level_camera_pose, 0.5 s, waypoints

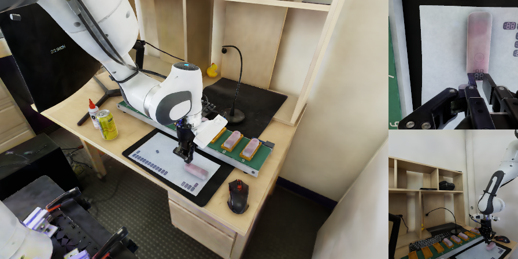R -25 575 529, -1 100 -1, -58 -1 -81, 16. Camera 632, -1 64 77, 100 1 0
R494644382499600499442499419016

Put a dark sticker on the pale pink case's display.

R493645382499600499442499419000
